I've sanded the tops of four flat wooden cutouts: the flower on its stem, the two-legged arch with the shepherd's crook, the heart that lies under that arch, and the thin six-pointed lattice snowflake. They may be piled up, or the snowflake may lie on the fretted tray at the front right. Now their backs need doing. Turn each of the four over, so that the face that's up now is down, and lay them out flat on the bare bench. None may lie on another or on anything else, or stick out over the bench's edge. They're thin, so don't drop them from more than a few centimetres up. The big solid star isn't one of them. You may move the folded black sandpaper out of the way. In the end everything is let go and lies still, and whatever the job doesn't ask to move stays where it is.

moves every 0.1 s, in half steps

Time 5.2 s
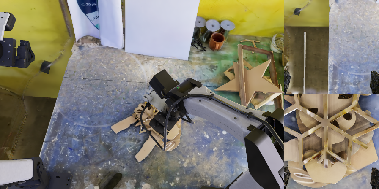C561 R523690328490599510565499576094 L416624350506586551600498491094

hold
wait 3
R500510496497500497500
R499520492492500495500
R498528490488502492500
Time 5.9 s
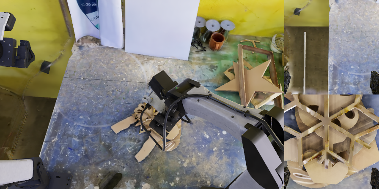C561 R524692328492599508564499577094 L416624350506586551600498491094

R498530490488502492500
R496514495494502496500
R494508502497504497500
R495506504497504499500
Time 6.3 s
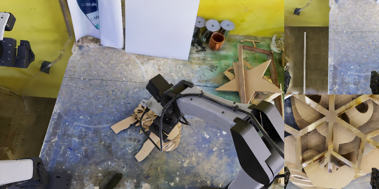C561 R524697326496600503563501577094 L416624350506586551600498491094

R495506504
R494500507
R492496507500504500500
R492496507
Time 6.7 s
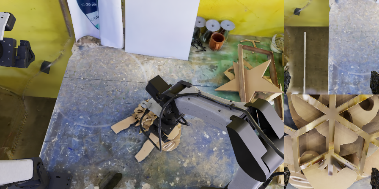C561 R524698325497600501563501577094 L416624350506586551600498491094

R492496507
R491492510
R491492510
R491492510
R491492510
R491496510501504502500
R491500510500504500500
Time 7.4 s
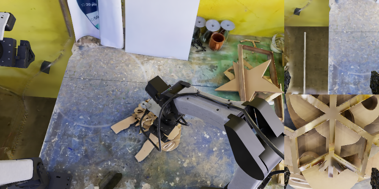C561 R524699325498600500563501577094 L416624350506586551600498491094

R491500510
R491500510
R491498510500504500500
R491498510
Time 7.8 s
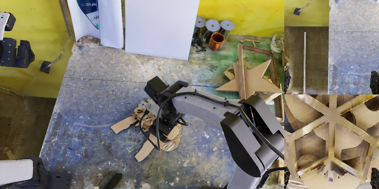C561 R524701325499600499563502577094 L416624350506586551600498491094

R491496510
R494494507
R494492507
R494492507
R494492507
R494492507
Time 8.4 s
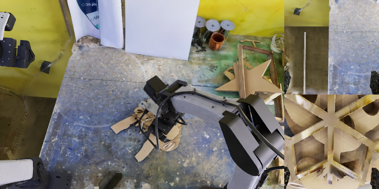C561 R524701326499600499564502577094 L416624350506586551600498491094

R495494504
hold
hold
hold
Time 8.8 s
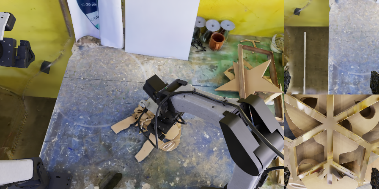C561 R523700326499600499565501576094 L416624350506586551600498491094

hold
hold
hold
R500500500500500500460
R500500500500500500460
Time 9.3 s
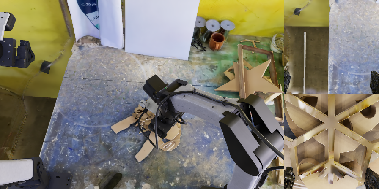C561 R523700326499600499565501576081 L416624350506586551600498491094

R500500500500500500460
R500500500500500500460
R500500500500500500460
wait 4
R490486502503504507490 L514502520509506497500
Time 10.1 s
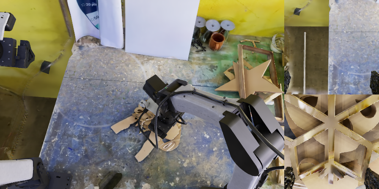C561 R523700326499600499565501576081 L416624350506586551600498491094

R482470504504508518490 L527506539516510492500
R465462509507514530490 L546500560529518487500
R450454514510518543490 L560484574542524482500
R452456516511516541490 L550470558539518485500
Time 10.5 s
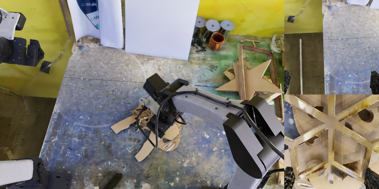C561 R520697327491600501568506573081 L421629357513582556599495484094

R448460515511516547490 L554456559545520483500
R444464515510516550490 L561450560549522482500
R440460516510516556490 L571452559552528480500
R433448525513518563490 L576448559556530479500
